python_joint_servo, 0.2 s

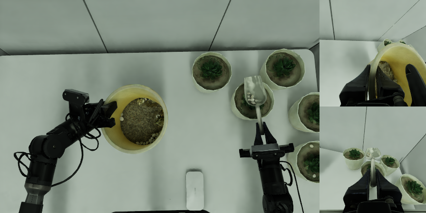R joints -2 75 -35 -3 -14 -12, 387 -331 230, 93 -5 -35, 3 -97 22, 11. L joints -12 105 -97 -40 46 17, 482 93 266, 49 -61 -62, -35 -79 50, 11. Camera 327 -33 1146, 16 -1 -99, -8 -100 0
right.servo_j([-0.036, 1.305, -0.616, -0.049, -0.248, -0.204])
right.gripper.move(0.011)
left.servo_j([-0.207, 1.837, -1.694, -0.704, 0.802, 0.291])
left.gripper.move(0.011)

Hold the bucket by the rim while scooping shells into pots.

right.servo_j([-0.124, 1.375, -0.635, -0.027, -0.392, -0.217])
right.gripper.move(0.000)
left.servo_j([-0.160, 1.867, -1.662, -0.905, 0.893, 0.279])
left.gripper.move(0.000)
